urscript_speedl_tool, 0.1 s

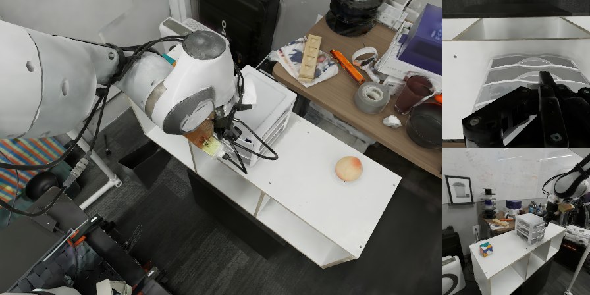R -8 683 386, 6 100 7, -76 0 64, 1. Camera 848, -1 89 46, 100 1 0

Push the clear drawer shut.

speedl(in_tool([0.000, 0.000, 0.000, 0.00, 0.00, 0.00]), a=5)
rq_move(254)
